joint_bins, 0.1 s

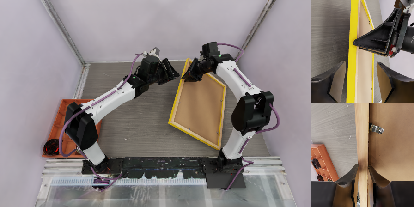R joints 11 106 96 -46 -22 41, 423 -134 196, 43 47 -77, -25 -76 -60, 15. L joints -41 100 85 -10 0 -50, 385 -59 263, 69 -60 -42, -18 -69 70, 52. Camera -115 14 859, 50 2 -87, 0 -100 -2

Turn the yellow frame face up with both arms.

127 125 130 129 123 130 1 128 128 128 128 128 128 153
